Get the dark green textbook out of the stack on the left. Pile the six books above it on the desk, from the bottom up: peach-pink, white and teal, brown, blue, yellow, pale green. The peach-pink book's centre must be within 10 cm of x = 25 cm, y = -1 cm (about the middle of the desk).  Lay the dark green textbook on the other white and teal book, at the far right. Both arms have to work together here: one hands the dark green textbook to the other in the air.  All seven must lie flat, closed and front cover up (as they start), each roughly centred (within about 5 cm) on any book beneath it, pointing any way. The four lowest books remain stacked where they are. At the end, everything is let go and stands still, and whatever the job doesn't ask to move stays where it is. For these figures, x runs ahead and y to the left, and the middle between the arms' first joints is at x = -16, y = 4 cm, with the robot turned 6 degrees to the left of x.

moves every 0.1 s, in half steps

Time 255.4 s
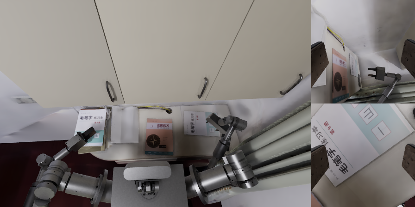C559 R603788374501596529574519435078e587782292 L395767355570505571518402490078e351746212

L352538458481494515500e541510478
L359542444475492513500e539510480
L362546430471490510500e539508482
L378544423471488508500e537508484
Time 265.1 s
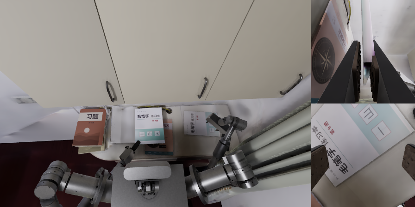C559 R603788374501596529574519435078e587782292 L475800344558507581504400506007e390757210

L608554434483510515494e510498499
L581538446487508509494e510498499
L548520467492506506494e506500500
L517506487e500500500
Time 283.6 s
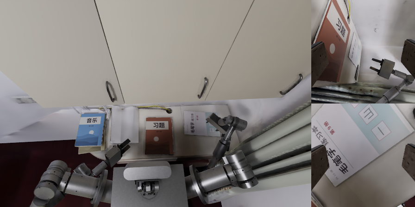C559 R603788374501596529574519435078e587782292 L455778339568516572510401512078e342745221

L434442532517508487500
L463468518508504494500
L490494503e502496494
Le508502492
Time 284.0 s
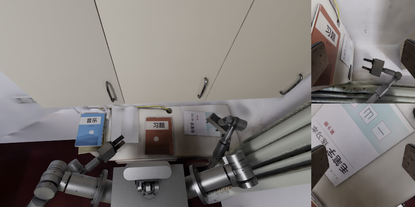C559 R603788374501596529574519435078e587782292 L448773342570509571506400507078e337741222

hold
hold
hold
hold
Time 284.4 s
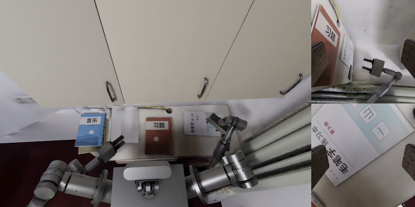C559 R603788374501596529574519435078e587782292 L448773342570509571507400506078e338742222

hold
L496494504502500498500e504502498
L483482517508500498500e506502494
L464468532514500499500e510504493
L446454539520500499500e513504487
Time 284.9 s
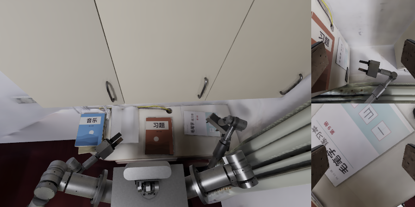C559 R603788374501596529574519435078e587782292 L443766346571502571505400498077e339742220

L432448538522502501500e519504483
L420454534520506503500e523506481
L408466525517508511500e527508477
L395484514511508519500e531508476
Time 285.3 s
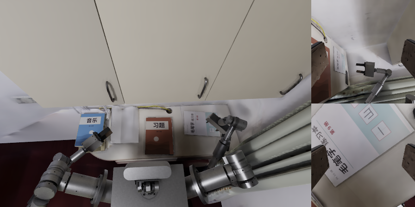C559 R603788374501596529574519435078e587782292 L425758352574496567509402485077e344743216

L386508500501506522500e533506474
L371532487490504528500e538506472
L355552474476500531500e541508474
L344564461466492530500e541508476
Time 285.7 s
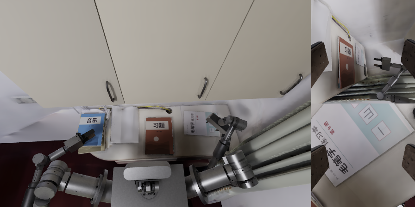C559 R603788374501596529574519435078e587782292 L396765349574519564528404496077e352745211

L335572447460484530500e543508476
L337570433457478526500e541506478
L344564421455474522500e537506482
L361554414457472516500e535506486
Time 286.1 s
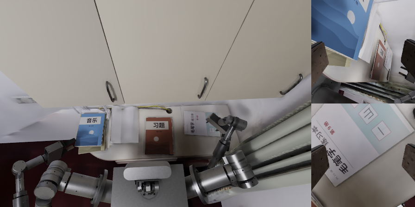C559 R603788374501596529574519435078e587782292 L362780334557553563543415532077e360746206

L388540420465476512500e529504490
L419528437473480509500e518504493
L452516461484486503500e510502497
L481506485494496500500e504500498
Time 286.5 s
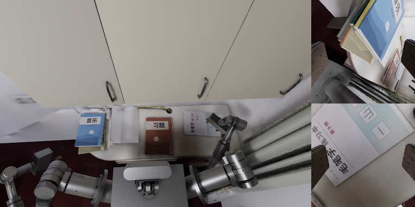C559 R603788374501596529574519435078e587782292 L347785323546566559541425551077e364747205

L496500498
hold
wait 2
L509532519500498500500e510516509
L537598560e522548535
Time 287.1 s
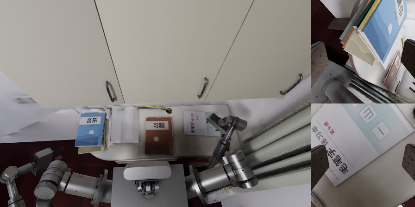C559 R603788374501596529574519435078e587782292 L348791326545566560541425552077e365750207

L571640590e531570556
L570610576e527556548
L538546538e513526523
L512506509
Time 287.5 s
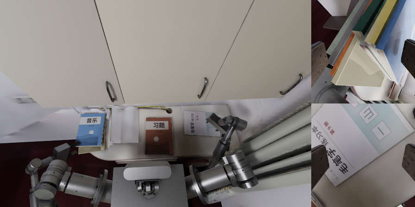C559 R603788374501596529574519435078e587782292 L360808338547565560540424552077e370759214

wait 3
L498502500
L498504500500502502500
L500504500
L500506500
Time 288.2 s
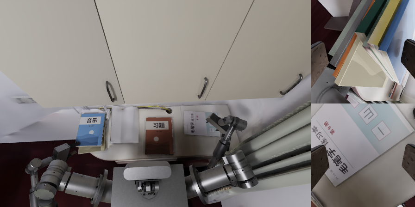C559 R603788374501596529574519435078e587782292 L359809338546566560541424551077e369759214

L498504500
L498504500
L500506500
L500506500
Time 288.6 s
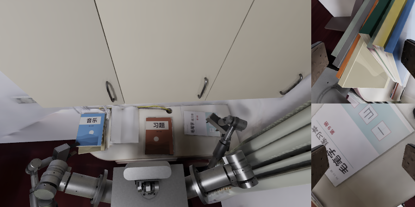C559 R603788374501596529574519435078e587782292 L359810338546566559541425552077e369759214

L500506500
hold
L500504500
L500500500
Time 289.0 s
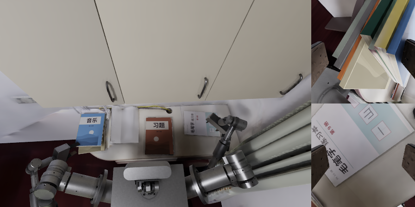C559 R603788374501596529574519435078e587782292 L358810338546566560541425551077e369759214

L500500500
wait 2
L496502496
L494504494
L489504487
L485502479
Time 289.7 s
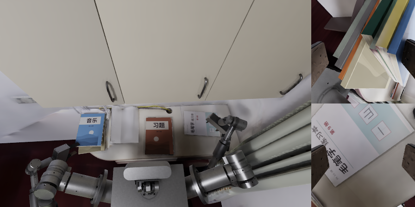C559 R603788374501596529574519435078e587782292 L358811337547565560541424550078e369759214

L483502477
L481502477
L485500479
L485502479
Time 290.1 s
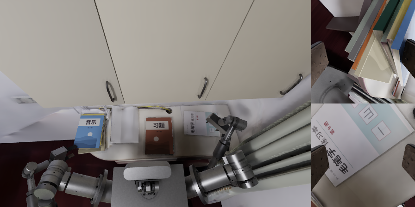C559 R603788374501596529574519435078e587782292 L355811333547565560541424550078e370757212

L483502477
L481502475
L481502477
L483502479
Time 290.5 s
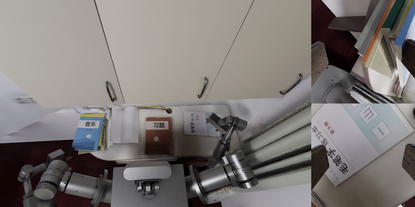C559 R603788374501596529574519435078e587782292 L351811328547565560540424550078e370756211

L496496494513500491500
L509488511525500479500
L511484517529500476500
L513484519529500476500
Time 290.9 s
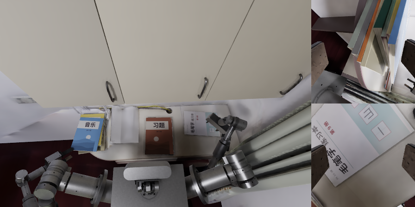C559 R603788374501596529574519435078e587782292 L351809329555548569531412537078e372759213

L513484517529500476500
L513486517529500476500
L509490515521498483500
L505494510513498489500
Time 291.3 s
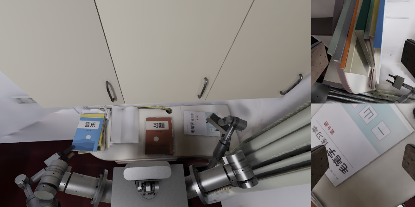C559 R603788374501596529574519435078e587782292 L353807332560526576517404520078e375764218

L506496506510500493500
L506496504510500493500
L504496504508500492500
L502496504508500494500
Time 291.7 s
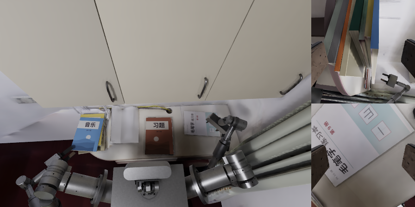C559 R603788374501596529574519435078e587782292 L354806333561518577512402513078e375766220

L502496504506500494500
L504498504506500494500
L504498504508500494500
L504498504508500494500
